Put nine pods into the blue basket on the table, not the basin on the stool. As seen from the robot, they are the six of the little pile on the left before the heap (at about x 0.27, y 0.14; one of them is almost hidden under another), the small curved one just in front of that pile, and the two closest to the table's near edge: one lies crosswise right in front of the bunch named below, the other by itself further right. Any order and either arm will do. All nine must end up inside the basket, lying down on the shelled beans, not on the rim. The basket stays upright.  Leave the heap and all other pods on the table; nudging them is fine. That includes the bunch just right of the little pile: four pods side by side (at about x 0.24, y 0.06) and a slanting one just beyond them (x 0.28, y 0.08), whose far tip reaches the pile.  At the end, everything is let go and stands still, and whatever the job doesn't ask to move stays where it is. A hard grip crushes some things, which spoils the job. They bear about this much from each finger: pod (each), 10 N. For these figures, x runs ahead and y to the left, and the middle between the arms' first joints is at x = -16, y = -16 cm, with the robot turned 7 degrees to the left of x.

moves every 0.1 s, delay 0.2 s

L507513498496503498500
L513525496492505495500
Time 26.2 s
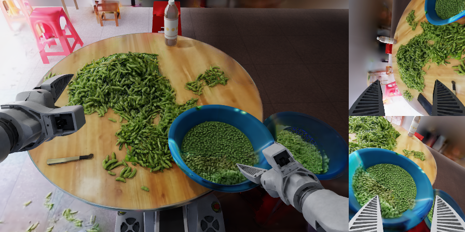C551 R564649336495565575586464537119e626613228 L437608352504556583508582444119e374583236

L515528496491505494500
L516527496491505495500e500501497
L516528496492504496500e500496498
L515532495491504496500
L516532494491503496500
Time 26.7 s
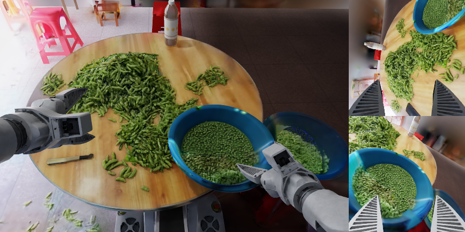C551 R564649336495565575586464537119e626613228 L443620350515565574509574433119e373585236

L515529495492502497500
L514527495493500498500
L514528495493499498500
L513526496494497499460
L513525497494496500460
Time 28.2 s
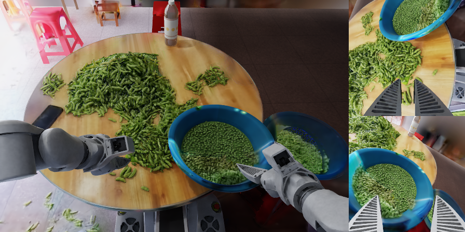C551 R564649336495565575586464537119e626613228 L465660341524585547524542412029e377573269

L499535494487507516500e542465564
L500531497488513514500e537474548
L506517503492516509500
L510516496492517506500
L510517492492517505500
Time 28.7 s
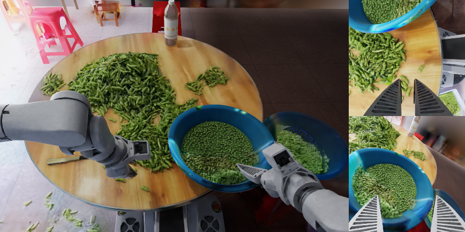C551 R564649336495565575586464537119e626613228 L469676337513596526510524404029e390563294

L510514494493517505500
L510513496494517505500e530478518
L509512497495516505500e531480517
L508505502498511504500
L506506500499507503500
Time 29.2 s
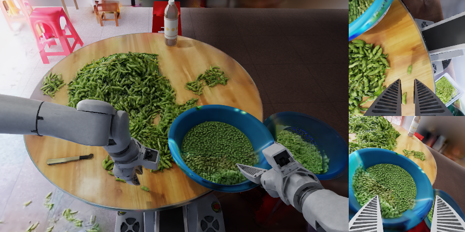C551 R564649336495565575586464537119e626613228 L472686333508599508480510403029e401557304

L504508498498506503500
L503508497498505503500
L503507498498504502500
L502507497498503502500
L502506498498503502500
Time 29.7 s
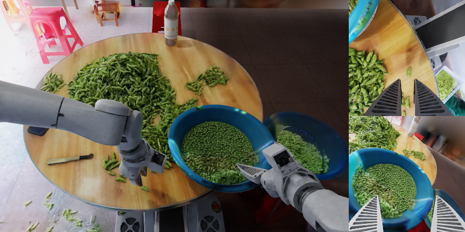C551 R564649336495565575586464537119e626613228 L474689333504600504468505405029e409554309

L501506498499503502500
L502505498499503501500
L501505497499503501500
L501503499
hold
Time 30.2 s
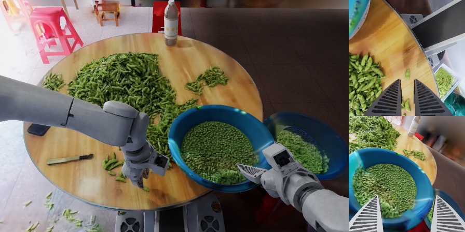C551 R564649336495565575586464537119e626613228 L475691332501600502464502407029e413555311

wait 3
L500502499
L500504499
L501506500
L501504501
L501504501
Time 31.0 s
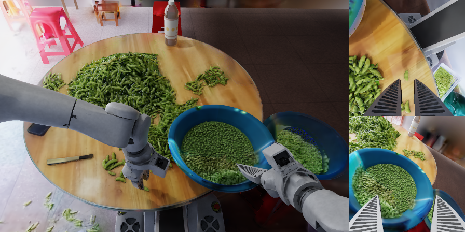C551 R564649336495565575586464537119e626613228 L475693331501600501462501407029e414555312

L501505501
L500506501
L500504501
L501504501
L501505502
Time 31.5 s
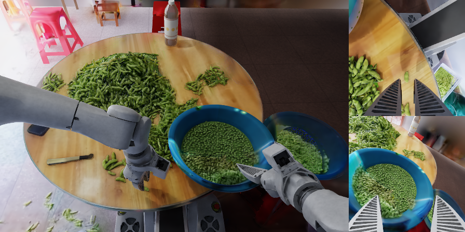C551 R564649336495565575586464537119e626613228 L476695331501600501462501407029e415557313

L501505502
L501503501
L501504501
L501505501
L501506501
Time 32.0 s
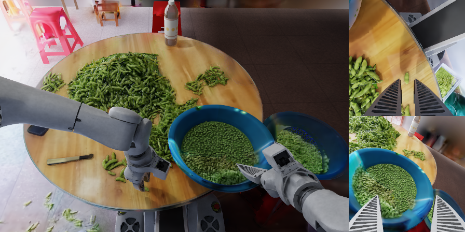C551 R564649336495565575586464537119e626613228 L476697331501600501463501407029e415558313

L500504501
L500504501500501500500
L501504501
L501505500
L501504500
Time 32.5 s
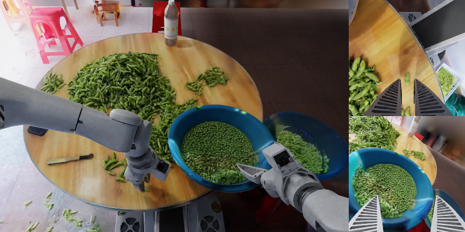C551 R564649336495565575586464537119e626613228 L476699331501600501462501408029e416560314

L501504501
L501505501
L500506501
L500504501
L501503501
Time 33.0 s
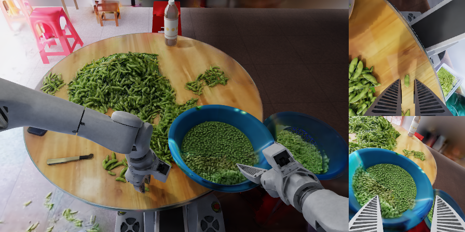C551 R564649336495565575586464537119e626613228 L476701331500600501462501408029e416561315

L501504501
L501505501
L501504501
L501503501
L500502501
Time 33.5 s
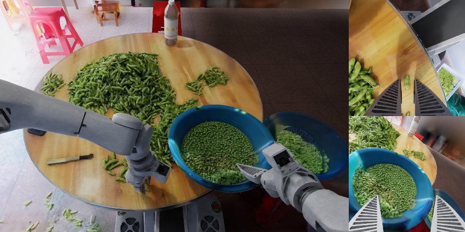C551 R564649336495565575586464537119e626613228 L476703331500600501462501408029e417562315

hold
L501501501
L501502501
L501502501
L500502501
L500502501
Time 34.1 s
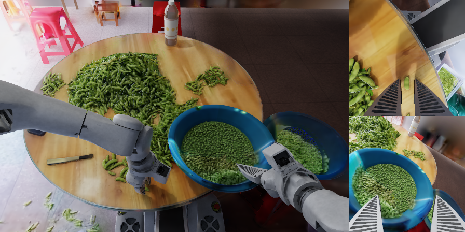C551 R564649336495565575586464537119e626613228 L476704331501600501462501408029e417563315

L500502501
hold
L501502501
L501502501
hold
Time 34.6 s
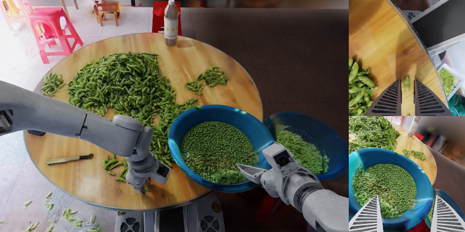C551 R564649336495565575586464537119e626613228 L476705331500600501462501408029e417564315

L500500500
L500500500
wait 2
L500500499
L501501499
L501501499500500500481
L501501500500500500481
L500500501500500500491
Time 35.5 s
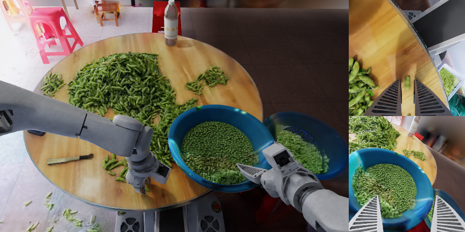C551 R564649336495565575586464537119e626613228 L476705331501600501462501408024e417564315

hold
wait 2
L500496500
L500492500
L500484500
L500479499
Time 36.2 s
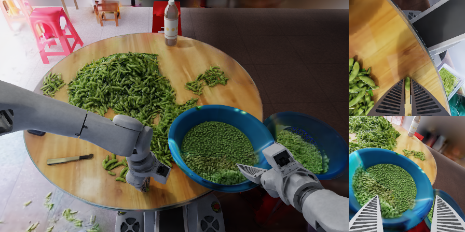C551 R564649336495565575586464537119e626613228 L476704332501600501462501408011e417563315

L500485499
L500494499
L500499498
L500499498
L500499498
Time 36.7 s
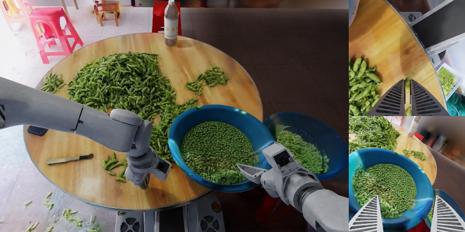C551 R564649336495565575586464537119e626613228 L476699332501600501461502408011e416559314

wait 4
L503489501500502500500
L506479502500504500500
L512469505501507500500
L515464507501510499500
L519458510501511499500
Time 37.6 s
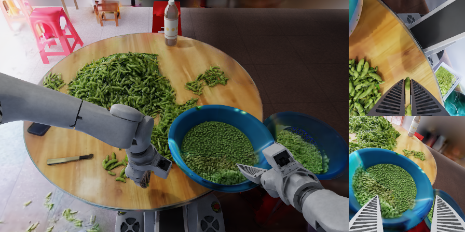C551 R564649336495565575586464537119e626613228 L477693332500600500459500409011e416555313

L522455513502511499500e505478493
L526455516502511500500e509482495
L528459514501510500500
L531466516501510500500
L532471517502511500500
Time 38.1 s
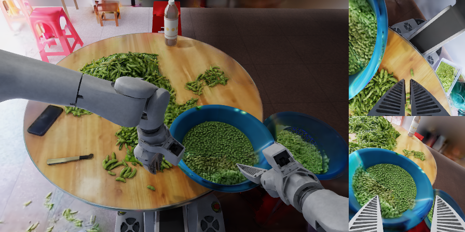C551 R564649336495565575586464537119e626613228 L488672335501600500443501418010e420544310

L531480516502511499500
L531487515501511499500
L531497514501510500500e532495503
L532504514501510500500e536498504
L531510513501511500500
